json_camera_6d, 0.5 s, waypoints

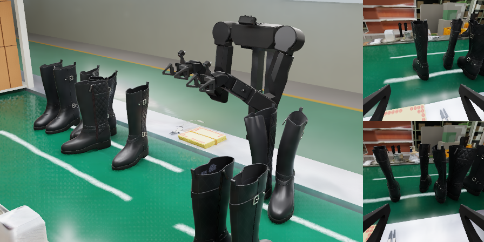R -60 -243 2124, -78 33 -53, -62 -27 74, 100. L 63 -164 1969, -80 33 -51, -59 -28 76, 99. Base. Camera 769, 0 -94 -34
{"right": {"position": [-0.060, -0.243, 2.124], "rotation": [-0.104, -0.903, -0.416, -0.622, -0.268, 0.736], "gripper": 0.100}, "left": {"position": [0.063, -0.164, 1.969], "rotation": [-0.105, -0.904, -0.415, -0.594, -0.277, 0.755], "gripper": 0.099}, "base": [0.000, 0.000, 0.000]}

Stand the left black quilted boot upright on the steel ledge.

{"right": {"position": [-0.060, -0.243, 2.124], "rotation": [-0.102, -0.904, -0.416, -0.620, -0.269, 0.737], "gripper": 0.099}, "left": {"position": [0.063, -0.165, 1.969], "rotation": [-0.104, -0.904, -0.414, -0.594, -0.278, 0.755], "gripper": 0.099}, "base": [0.025, 0.001, -0.002]}
